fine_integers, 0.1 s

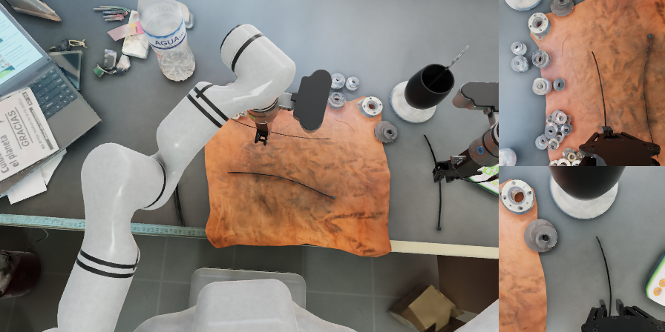R 331 -421 29, -10 -3 -99, 0 -100 3, 22. L 421 -29 55, 12 -11 -99, -96 23 -14, 3. Camera 151 10 739, 26 0 -96, 2 -100 1
33065,-42051,2930,31058,-12,-1579,2182,42092,-2950,5488,-19117,24477,-2409,274

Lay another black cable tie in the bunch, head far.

33065,-42046,2930,31056,-27,-1581,2198,41651,-2082,5503,-18419,25014,-2343,0
